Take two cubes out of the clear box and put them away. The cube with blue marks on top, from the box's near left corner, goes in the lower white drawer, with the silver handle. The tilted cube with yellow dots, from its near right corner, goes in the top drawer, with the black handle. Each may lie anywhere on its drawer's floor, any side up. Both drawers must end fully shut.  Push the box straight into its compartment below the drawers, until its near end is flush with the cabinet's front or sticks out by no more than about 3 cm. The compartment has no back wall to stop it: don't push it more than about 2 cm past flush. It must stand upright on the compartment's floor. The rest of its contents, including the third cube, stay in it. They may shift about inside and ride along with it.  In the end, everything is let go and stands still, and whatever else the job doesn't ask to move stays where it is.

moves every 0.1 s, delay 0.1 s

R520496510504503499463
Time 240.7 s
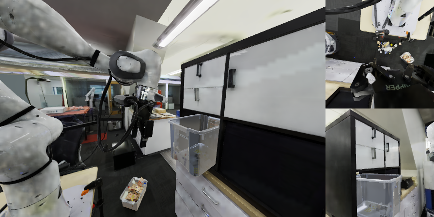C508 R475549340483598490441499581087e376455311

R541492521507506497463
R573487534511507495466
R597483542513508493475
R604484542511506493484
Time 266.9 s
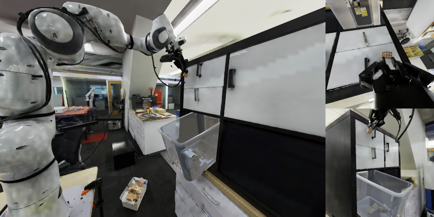C508 R542456437557567547453479586029e416457339

R496420501493495471490
R503427505492495470490
R518435505491497469490
R531440505491499468490
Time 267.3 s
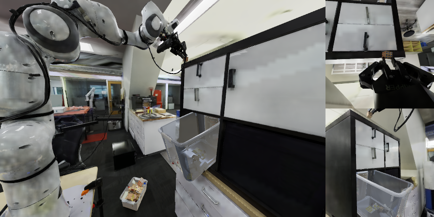C508 R540431437572550548446497584029e414456339

R546467511491500472490
R558493516490501476490
R557517519491501483490
R551530521491501488490
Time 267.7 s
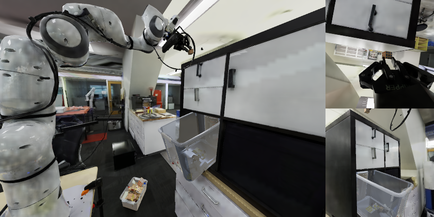C508 R550421439583533546448516584029e419459343

R531522515494501494490
R514510508497500497490
R504499501
R501500498498500501490
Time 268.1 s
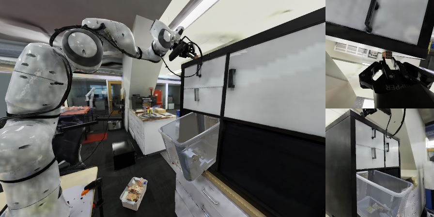C508 R560429445585530544449522583029e426464349

R500500498
R501500498
R501501498
R501502498
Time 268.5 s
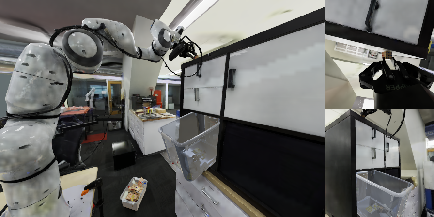C508 R560428444585530544449522583029e426464349

R501502498
R501501499
hold
hold
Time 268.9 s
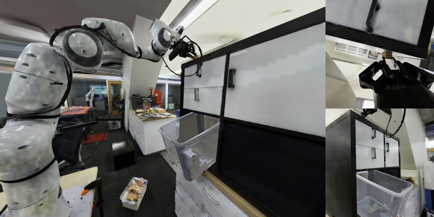C508 R560429444584531544449522583029e426464349

hold
hold
hold
hold
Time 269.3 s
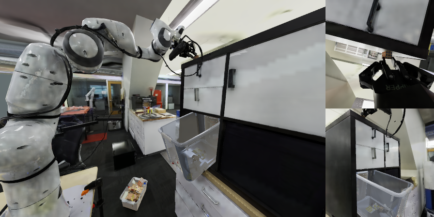C508 R560429444584532544449523583029e426464349

hold
hold
R499500500500500500521
R499500500500500500521
R499500500500500500521
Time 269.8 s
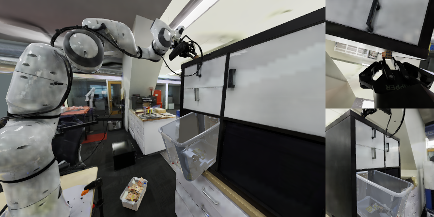C508 R560429444584531544449523583033e426464349

R499500500500500500514
R499500500500500500505
R499500500
R499501500
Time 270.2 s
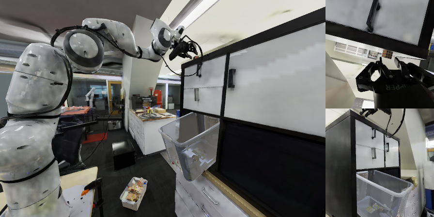C508 R560429444584531544449523583050e426464349

R499500500
R500501500
R500501500
R499500500
hold
R490498496499501501500
R480496492497501503500
R475503473495504508500
R473512453493508512500
R481534436492511517500
R488554426492514521500
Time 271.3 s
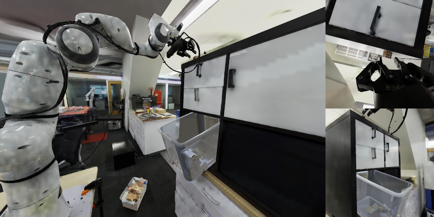C508 R555429439583539540449523583050e423461346

R491570426496513525500
R491578431500512527500
R502568456509506524500
R514555478515502520500
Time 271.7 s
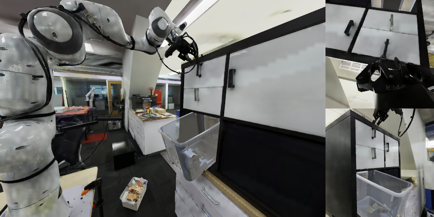C508 R554447420575560529454515588050e417457339

R520536501512499510500
R525521516507497502500
R520512520503498498500
R516507518501499497500
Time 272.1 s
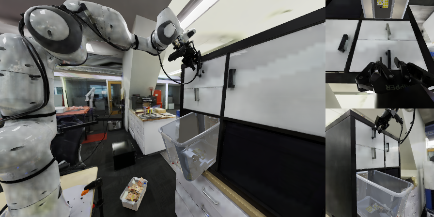C508 R559459419566566536452500588050e419458338

R511501511
R508497506
R506495502
R506495501
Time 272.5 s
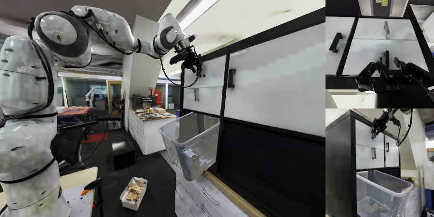C508 R560461422566566537451500587050e421459340

R506496500
R506497500
R505499500
R504500499
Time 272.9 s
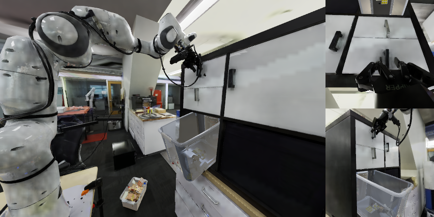C508 R561460423567564537451500587050e422459341

R503500498
R501500498
hold
hold
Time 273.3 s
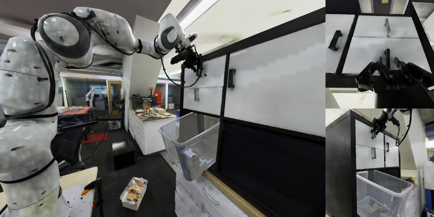C508 R562460423567564537452501588050e422460341

hold
hold
R499500500500501500460
R499500500500501500460
R499500499500501500460
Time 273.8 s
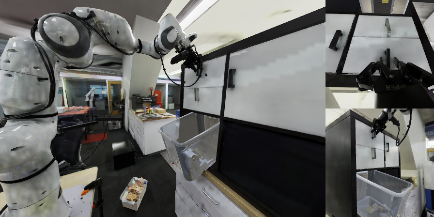C508 R562460423568564536452501588037e422460341

R499500499500501500462
R499500499500501501471
R499500499500500501480
R498500501500499501486
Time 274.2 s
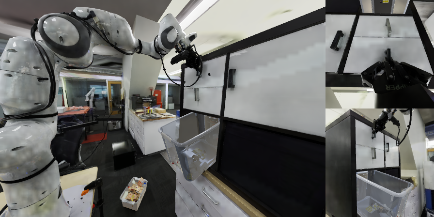C508 R563460422568564536453501588014e422460341

R498500501500499500486
R498500501500499500486
R498500501
R498500501
R498500501
R498500501
R486498497
R473495493501499499490
R451495484501499498490
R431494477501498498490
R422494470
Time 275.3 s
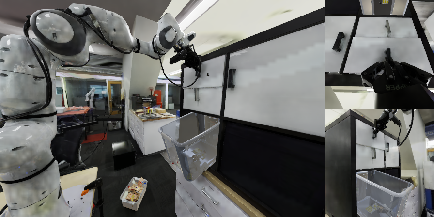C508 R558460419568564536453501588014e416457337

R419495467
R420497464500499499490
R423499463499500499490
R426502463499500500490
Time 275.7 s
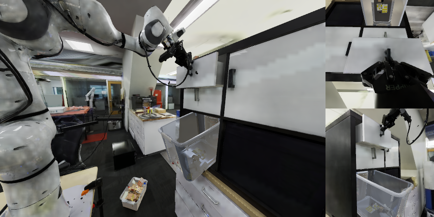C508 R540460410568564536453501588014e401453325

R428505463498500500490
R442504471
R455502478499500500490
R469501486
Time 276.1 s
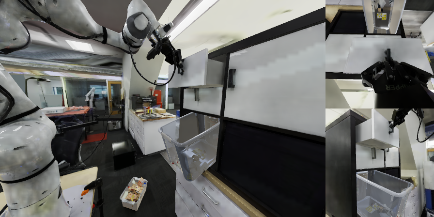C508 R526460403567564536453501588014e389452316

R479500491500500499490
R486500495
R490500497
R491500498
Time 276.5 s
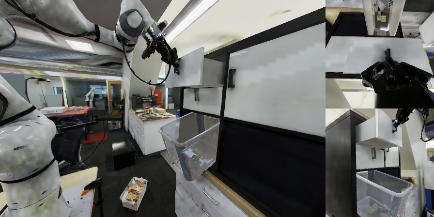C508 R522460400567564536452500588014e384453312

R492500498
R493500498
R494500499
R496500500
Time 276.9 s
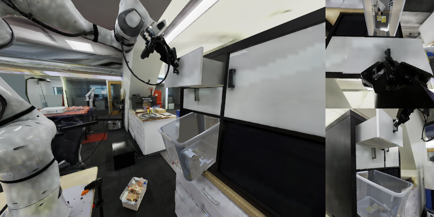C508 R520460399567564536452501588014e383453312

R498500502
R500500502
R501500503
R502500503
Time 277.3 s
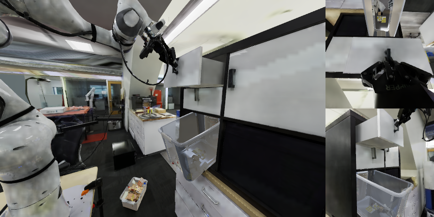C508 R519460399568564536452501588014e382454311

R502500503
R502500503500500500530
R502500503500500500530
R502500503500500500530
R504501500500501500521
